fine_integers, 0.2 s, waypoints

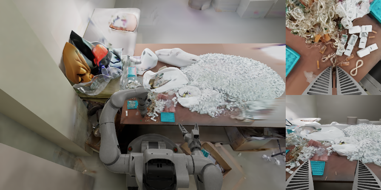R 349 -260 198, 92 0 -39, 0 -100 -1, 119. L 507 97 14, -1 0 -100, -76 -65 1, 8. Camera -131 50 1296, 57 3 -82, 2 -100 -3
34896,-25981,19829,-26130,87,-17387,11872,50740,9653,1412,28478,-13156,-80,833

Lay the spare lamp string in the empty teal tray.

34896,-25981,19829,-26130,87,-17387,11872,50357,9812,2468,28569,-12964,-94,457
